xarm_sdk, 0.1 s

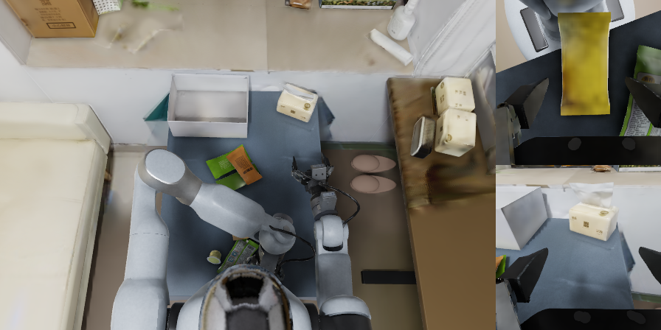R 538 -218 130, 95 14 -27, 14 -99 0, 98. L 132 -55 47, -31 13 -94, 34 94 1, 87. Camera 38 8 1307, 36 -2 -93, 1 -100 2
right.set_servo_cartesian([538.3, -218.1, 130.3, -179.6, -74.5, 7.9])
right.set_gripper_position(850)
left.set_servo_cartesian([132.4, -55.2, 46.7, 179.1, -19.6, 160.6])
left.set_gripper_position(751)

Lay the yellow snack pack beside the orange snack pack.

left.set_servo_cartesian([117.6, -49.9, 21.4, 178.9, -20.2, 160.7])
left.set_gripper_position(757)
